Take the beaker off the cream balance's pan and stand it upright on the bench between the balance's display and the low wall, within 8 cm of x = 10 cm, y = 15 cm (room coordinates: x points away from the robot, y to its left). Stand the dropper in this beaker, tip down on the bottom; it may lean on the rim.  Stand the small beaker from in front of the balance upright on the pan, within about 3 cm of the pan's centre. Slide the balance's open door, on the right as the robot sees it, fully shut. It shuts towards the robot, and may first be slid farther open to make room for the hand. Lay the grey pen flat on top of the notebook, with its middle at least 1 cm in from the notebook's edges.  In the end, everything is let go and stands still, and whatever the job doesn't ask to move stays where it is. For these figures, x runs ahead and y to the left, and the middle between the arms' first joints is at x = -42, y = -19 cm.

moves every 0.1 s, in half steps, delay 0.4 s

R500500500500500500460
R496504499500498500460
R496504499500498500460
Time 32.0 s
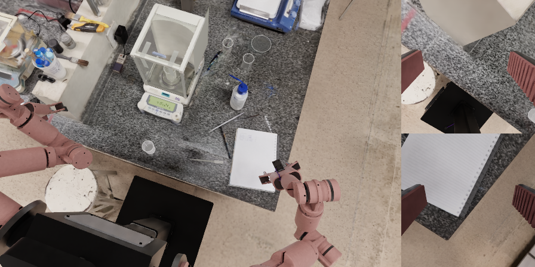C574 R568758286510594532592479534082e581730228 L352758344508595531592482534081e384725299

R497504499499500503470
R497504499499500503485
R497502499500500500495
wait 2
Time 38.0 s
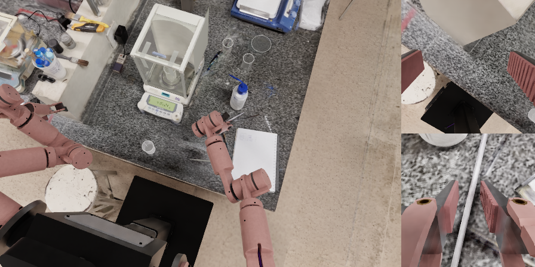C574 R529801350541583538568500426023e524714263 L352758344508595531592482534081e384725299

R500506500
R500506500
R500504500
R500500500
hold
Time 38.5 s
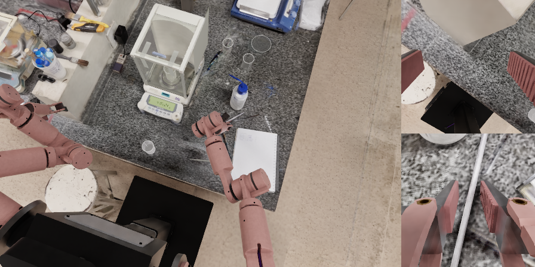C574 R529802350541583538568500426023e523714263 L352758344508595531592482534081e384725299

hold
hold
hold
R499498498
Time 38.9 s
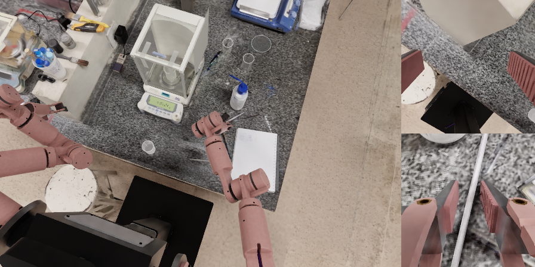C574 R529802350542582538568500427023e523714263 L352758344508595531592482534081e384725299

R500498500500500500477
R500500500500500500477
R500500500500500500488
R497502497500500500494
R497496497500500500494
R500498500500500500494
R500484500
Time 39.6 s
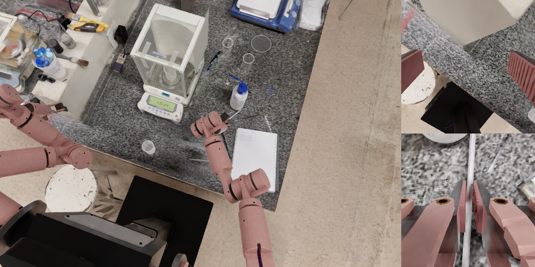C574 R528802350541582539568500427007e523714263 L352758344508595531592482534081e384725299

R498468501
R501440502
R501416502
R501406504
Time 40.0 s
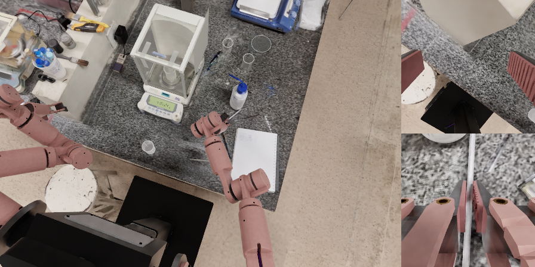C574 R528801350541583538568500426007e524714263 L352758344508595531592482534081e384725299

R501406502
R501448502
R501484502
hold
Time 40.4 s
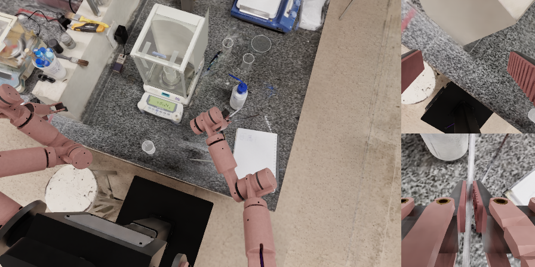C574 R528788349541583538567500426007e528713264 L352758344508595531592482534081e384725299

hold
hold
hold
hold
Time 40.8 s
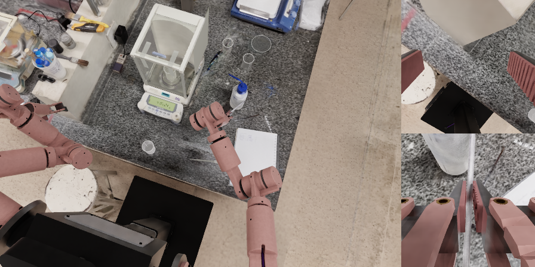C574 R528778350541582539567501426007e531710265 L352758344508595531592482534081e384725299

hold
R506502498e506504498
R519510489501504502494e521514493
R537518474503508501494e541528483
R553526458503510501494e559538475
R562532442503510501494e572546464
R568536429503510501494e579546455
R565536415500510500494e579542449
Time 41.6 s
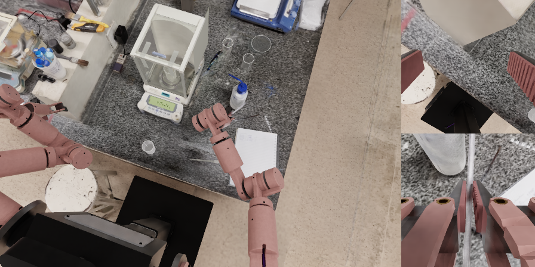C574 R531779348541583538566502425007e535713263 L352758344508595531592482534081e384725299

R562534406497506499494e575538444
R550532408497504499494e567530444
R543528411e558522448
R530520428497502497494e543514459
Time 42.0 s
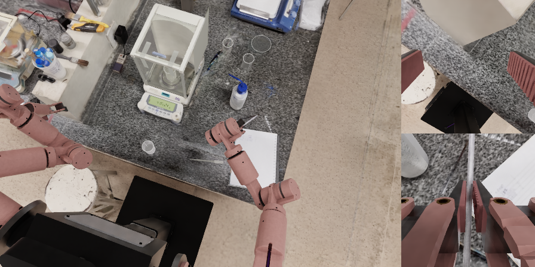C574 R544786335543582537560504420007e549722256 L352758344508595531592482534081e384725299

R518512455e524506477
R507504485e509502490
hold
hold
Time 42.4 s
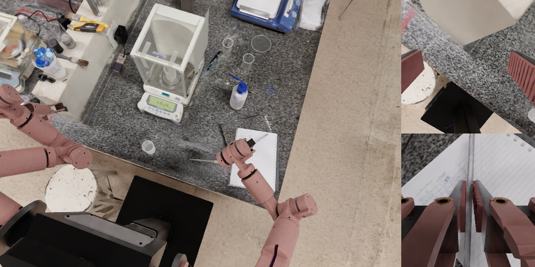C574 R554792316546582534558502418007e563728245 L352758344508595531592482534081e384725299

hold
hold
R500508500
R500518500
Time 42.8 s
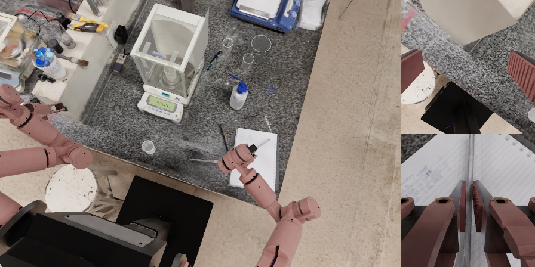C574 R555793312546582533558501418007e565728242 L352758344508595531592482534081e384725299

R499516498
R499512498
R500506500500500500524
R500500500500500500524
R500500500500500500519
hold
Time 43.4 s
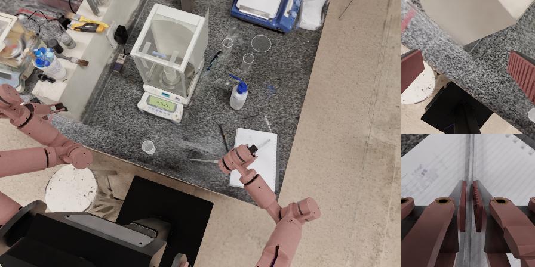C574 R556795312546582533557501418007e565729242 L352758344508595531592482534081e384725299

hold
hold
hold
R500480500
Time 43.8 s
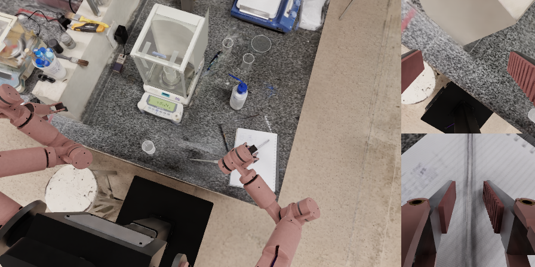C574 R556796312546582533557501418029e565729242 L352758344508595531592482534081e384725299

R500460500
R499428503
R501404502
R500394506
R499394504
R499438504
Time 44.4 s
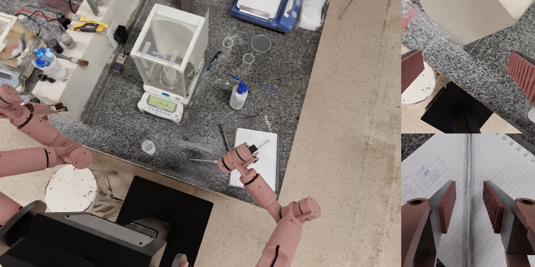C574 R555790311546583532557500418029e565727243 L352758344508595531592482534081e384725299

R499484504
hold
hold
R497504499499500503500e499502498
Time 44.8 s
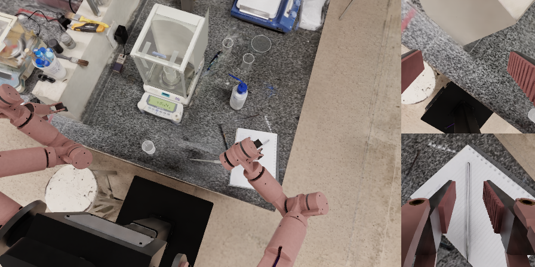C574 R555770312546582533557501418029e567719249 L352758344508595531592482534081e384725299

R490518495493504511500e495510498
R480534490488510521500e486520496
R465548485484516531500e480528492
R452560479481520541500e475536490
R443564476479522550500e474540486
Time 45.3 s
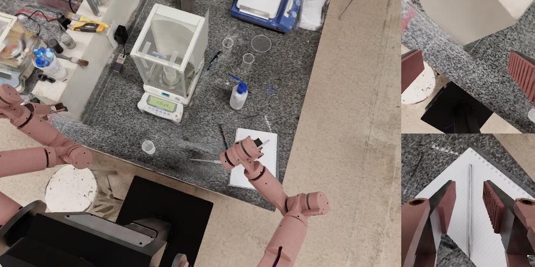C574 R555769312545584532557501418029e567719250 L352758344508595531592482534081e384725299

R431566472476526557500e470544481
R424560472477528561500e467542480
R421552475480530564500e469542477
R427540479483532565500e470540475
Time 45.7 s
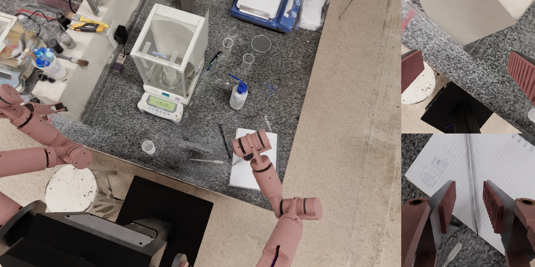C574 R547780308524596516545504411029e563725248 L352758344508595531592482534081e384725299

R433530485484534563500e472536476
R444522490487534558500e475532477
R458512496492530549500e479528478
R470506500495526540500e484522480
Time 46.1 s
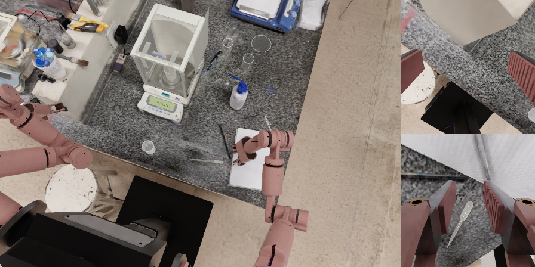C574 R530792303478598500523505403029e556734244 L352758344508595531592482534081e384725299

R479506501496522531500e488516485
R490504501498512518500e493508492
R497502499498504507500e497502499
hold
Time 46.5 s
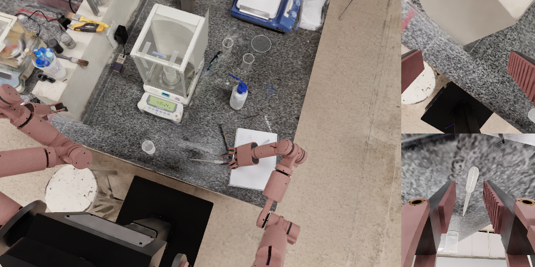C574 R519796301441581503499502400029e551740239 L352758344508595531592482534081e384725299

hold
hold
hold
R498502501
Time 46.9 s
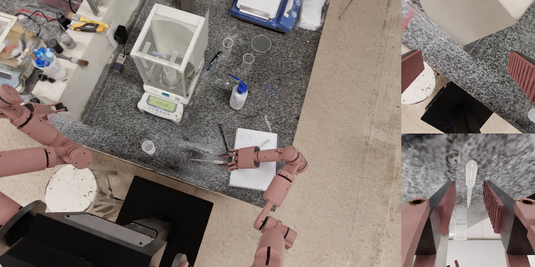C574 R517797301433574506490500400029e550742237 L352758344508595531592482534081e384725299

R498502501
R497502499500502500500
R496504499
R496504499
R496504499500502500500
R496504499
R496504499500502500500
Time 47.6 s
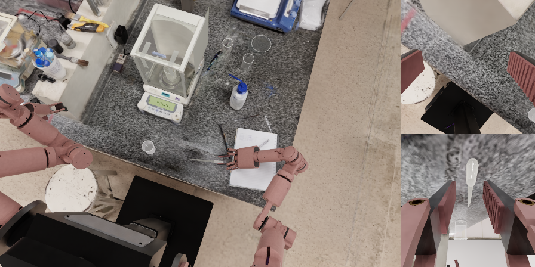C574 R517797301432573507490500400029e549743237 L352758344508595531592482534081e384725299

R497504499
R497504499500502500500
R496504499
R495504498500502500500
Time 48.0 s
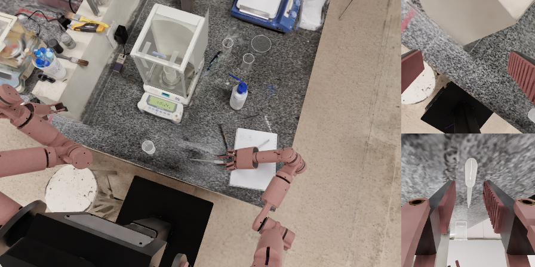C574 R516798301433573507489500401029e549743236 L352758344508595531592482534081e384725299

R497504499
R497504499500504500500
R496504499
R496504499
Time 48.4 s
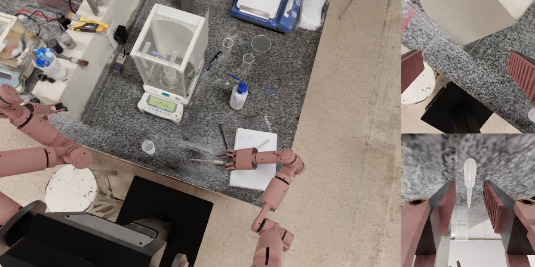C574 R515798301433573508488500401029e548744235 L352758344508595531592482534081e384725299

R497504499
R497504499
R498504501
R500506500
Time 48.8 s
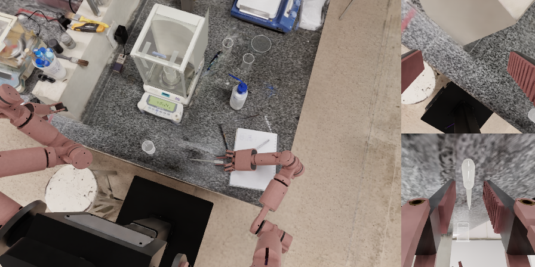C574 R514799301433573510486501401029e547745234 L352758344508595531592482534081e384725299

R500506500
R500504500
R500504500
R500506500
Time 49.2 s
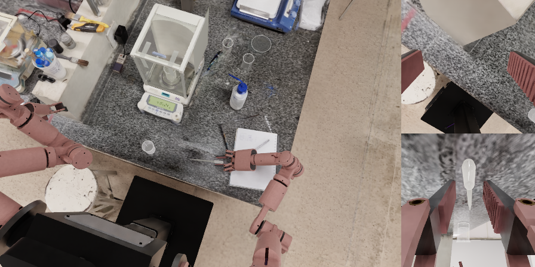C574 R514800301433573510486501401029e547745233 L352758344508595531592482534081e384725299

R498506501
hold
R500502500
R500504500
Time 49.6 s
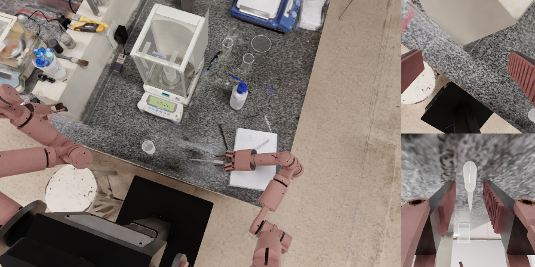C574 R514800301433573511485501401029e547745233 L352758344508595531592482534081e384725299

R500506500
R500506500
R500506500
R500506500
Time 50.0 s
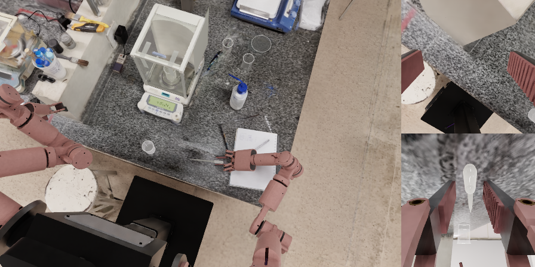C574 R514801301433573511485501401029e547745233 L352758344508595531592482534081e384725299

R500506500
R500500500
R500500500
hold
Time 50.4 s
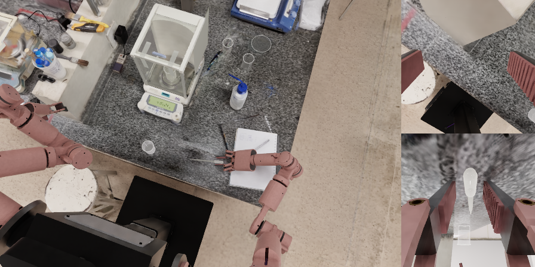C574 R514802301433573511485501401029e547746233 L352758344508595531592482534081e384725299

hold
R500500500
R500498500
R500498500500500500470
R500500500500500500470
R500500500500500500482
R500500500500500500491
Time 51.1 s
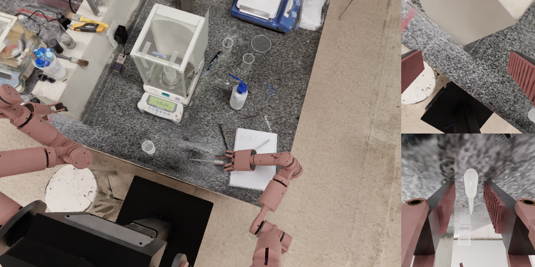C574 R514802301433573511485501401030e547745233 L352758344508595531592482534081e384725299

R500500500500500500491
R500500500500500500491
R500480500
R500460500
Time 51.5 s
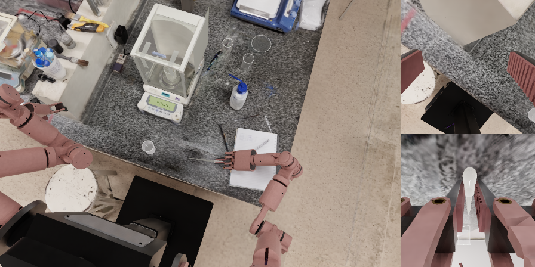C574 R514802301433573510485501401010e547745233 L352758344508595531592482534081e384725299

R505430515
R511406530
R515394541
R516396545
R510440528
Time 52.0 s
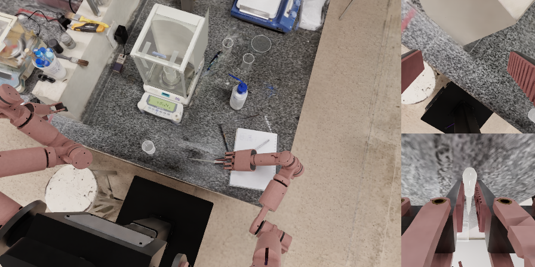C574 R514797301433573509486500401011e547744235 L352758344508595531592482534081e384725299

R503484509
hold
hold
R497502510504502499491e496502499
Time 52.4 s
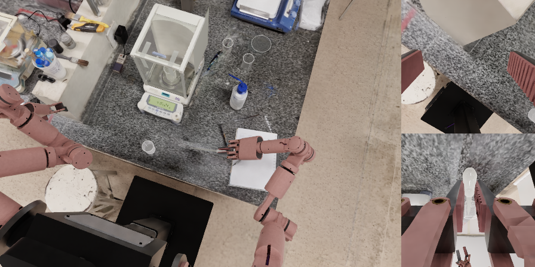C574 R516776308433573510486501401011e550737244 L352758344508595531592482534081e384725299

R490506538516502497491e483506500
R483508572530502494490e466508501
R480506600541504490490e451510500
R480498617550506485490e438512499
R486488622553510481490e431512497
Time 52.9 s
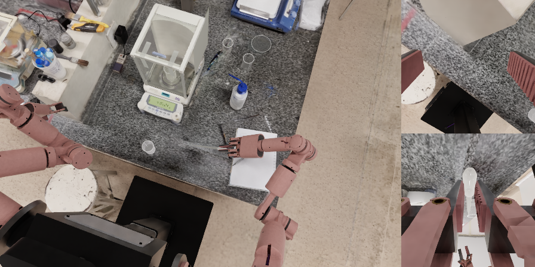C574 R516775311434574513485504401011e549736245 L352758344508595531592482534081e384725299

R495476618551510478490e428510496
R507466610548512474490e430504495
R516460594544514476491e436502493
R522462573536512477491e444500492
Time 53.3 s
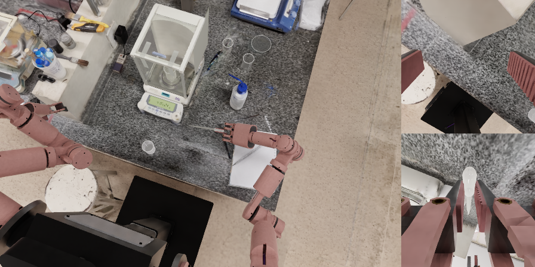C574 R513776334442571540484538409011e538738246 L352758344508595531592482534081e384725299

R519470548526510482491e458498496
R511480526514506491491e475498496
R503494509505502496491e491500499
hold
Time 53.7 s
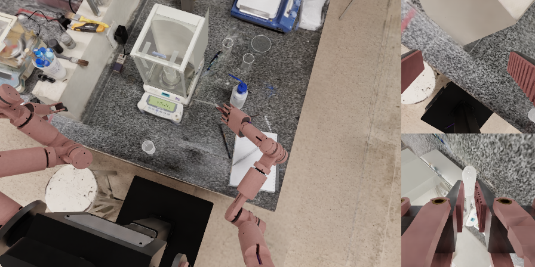C574 R516769357461561569487571430011e525740244 L352758344508595531592482534081e384725299

hold
hold
hold
R489502512e494494506
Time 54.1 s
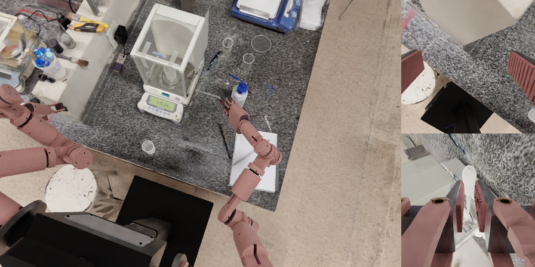C574 R519765362467556576490578438011e519739244 L352758344508595531592482534081e384725299

R463510539499502503491e483482517
R430520561e471470527
R408520564e466462529
R406516552e469464526
R432508530499498498491e480476516
R471502513e492490507
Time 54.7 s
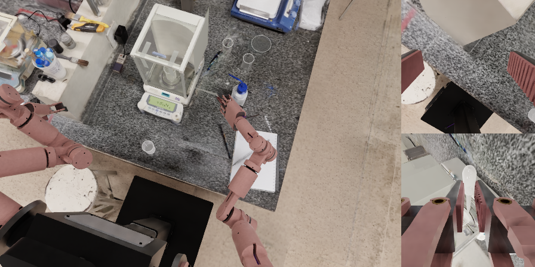C574 R514767368468557576489577438011e517737246 L352758344508595531592482534081e384725299

R495500504
hold
hold
hold
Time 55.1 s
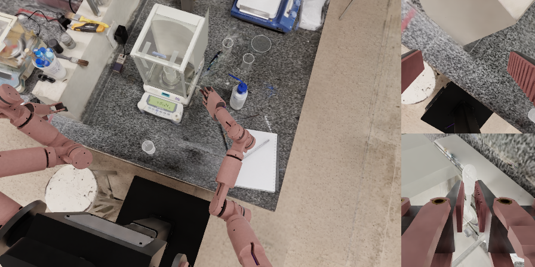C574 R497771377468557575489577437011e512731251 L352758344508595531592482534081e384725299

R492500507
R483502517
R479500520
R479502518
R479502518
R485500512
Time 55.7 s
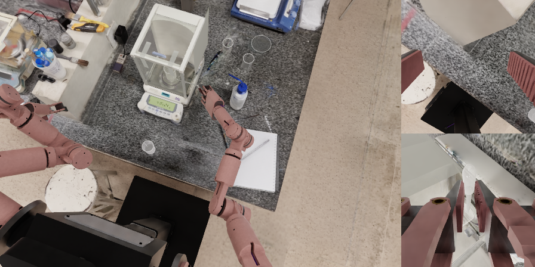C574 R496771379468557576489577437011e511729252 L352758344508595531592482534081e384725299

R501496497
R514492486
R514492491
R527474482
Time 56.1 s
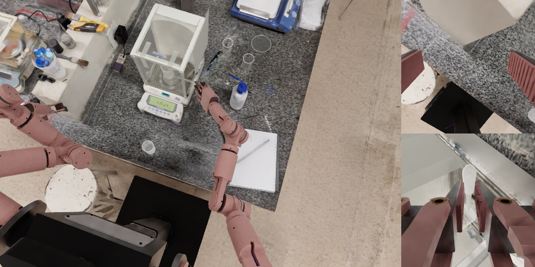C574 R492771383468557576489577437011e511726254 L352758344508595531592482534081e384725299

R545448471
R553440471
R554440472
R554438472
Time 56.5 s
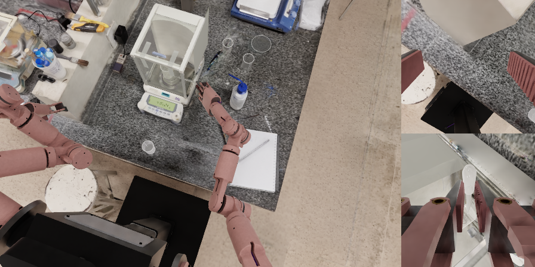C574 R494768381467557576490577437011e511727254 L352758344508595531592482534081e384725299

R554438472
R551440469
R555438470
R533464486
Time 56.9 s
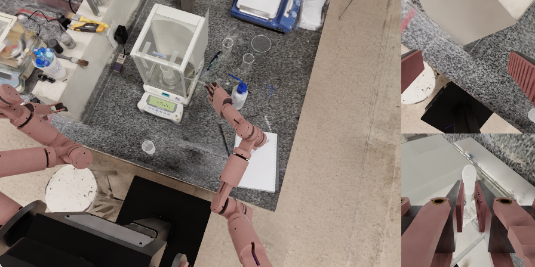C574 R505756374467557575490577437011e514729253 L352758344508595531592482534081e384725299

R510490499
hold
hold
L513504506498506501500e499504496
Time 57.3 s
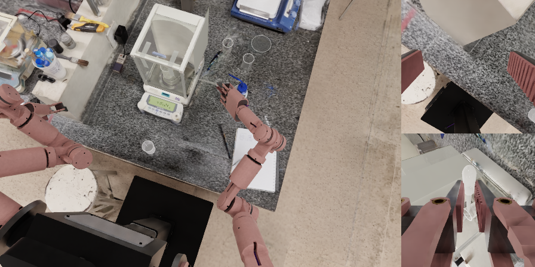C574 R516744368468557575490577437011e518729254 L352758344508595531592482534081e384725299

L548514515494518500500e497512486
L590530515487532500500e498522475
L620548498480540498500e497526467
L626558472474540499500e496526465
L609558455474534499500e496522470
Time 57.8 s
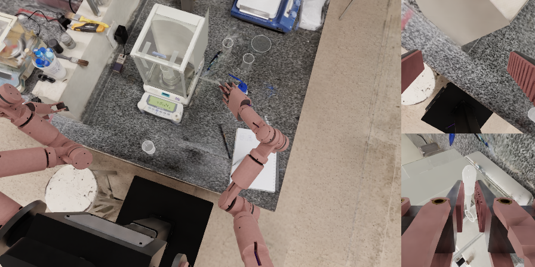C574 R517743368469557576490577438011e519729255 L355758346509595530593482530081e384726298

L569540461483522500500e497514480
L524514483492508501500e500504494
L503502497
hold
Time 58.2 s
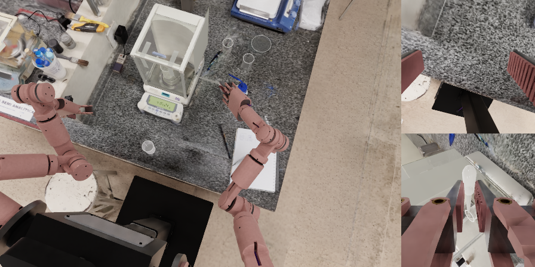C574 R517743368469557576490577438011e519729255 L379768343516598511598483507081e384730292

hold
hold
L499500509502500499500e498502501
L501502532508498499500e491506505
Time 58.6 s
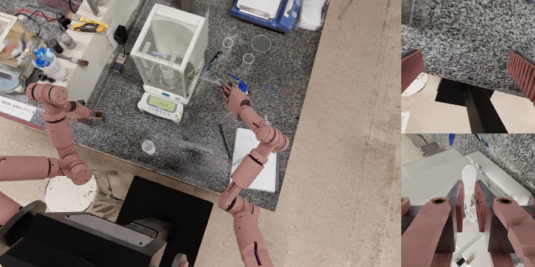C574 R517743368468557576490577438011e519729255 L386772340517598504599483501081e383732290

L504504560516494498500e482514509
L507504585523492498500e474518511
L513502603528492496500e466522516
L522498615531492491500e457526517
L529492619531492487500e452526519
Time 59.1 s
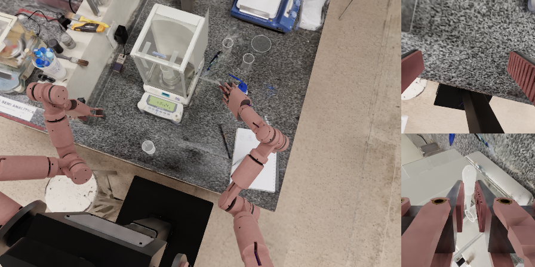C574 R517743368468557576490577438011e519729255 L386772345518598509598482502081e382732291

L539488616533492484500e445526519
L551486601529494479500e445526517
L559488587524496477500e441524519
L562490573520498474500e436522518
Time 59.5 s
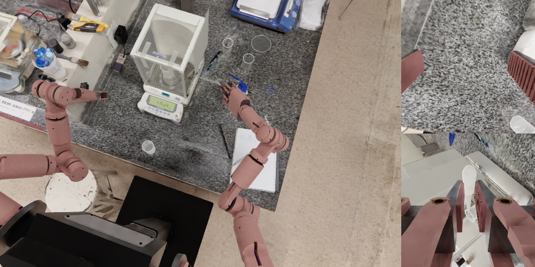C574 R517743368468557576490577438011e519729255 L391771369522592532597475504081e374737295

L566490555515500471500e439520513
L565494539510500469500e441516512
L559500524506500470500e441514508
L551506512501500474500e448510508
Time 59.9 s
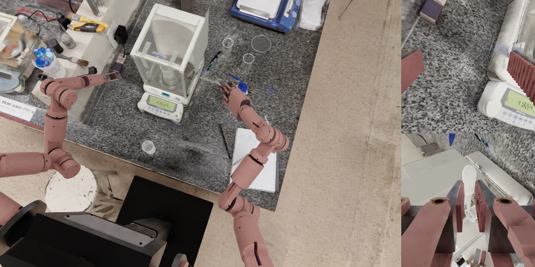C574 R517743368468557576490577438011e519729255 L403767391535578552591458502081e362742299

L539508503498502477500e456506507
L530508500498502482500e465504504
L520508497497500486500e473502503
L512504498497500492500e484502502
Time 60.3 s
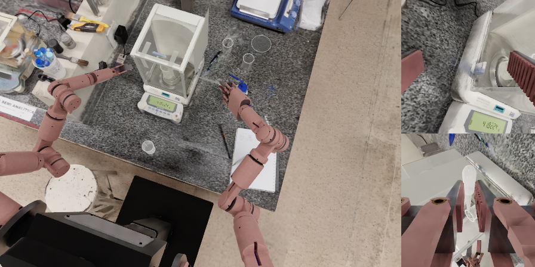C574 R517743368468557576490577438011e519729255 L418765399552564557578437498081e350746301

L504504499e494500502
hold
hold
hold
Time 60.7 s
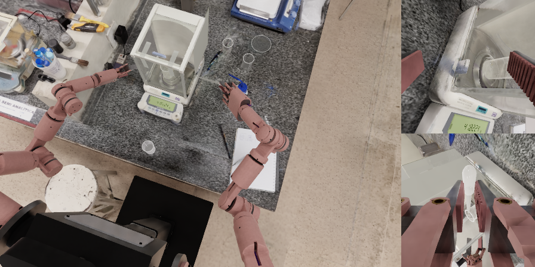C574 R517743368468557576490577438011e519729255 L424766399560557556569428499081e343747302

hold
L502500499
L504500499
L504500499
L506500498
L506500498
L504500499
L504498499
hold
L504500499
